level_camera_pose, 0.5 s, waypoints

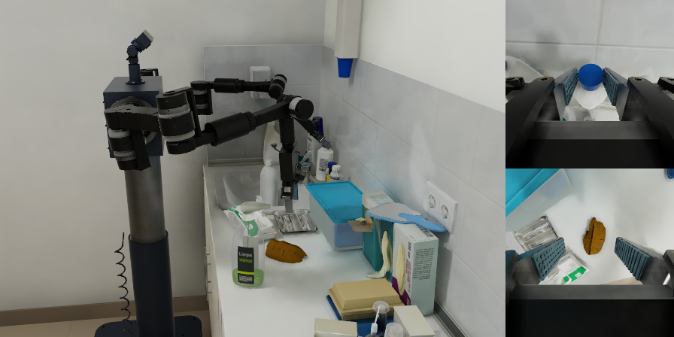R 129 660 1460, 9 99 10, -27 12 -96, 74. L 333 653 2109, 69 71 14, 19 0 -98, 38. Camera 857, 0 34 94, 100 0 0
R532665615509599510473512404074 L583663777569571514519500402038

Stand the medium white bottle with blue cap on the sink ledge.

R532665615509599510473512404075 L584671776569571514519500402027
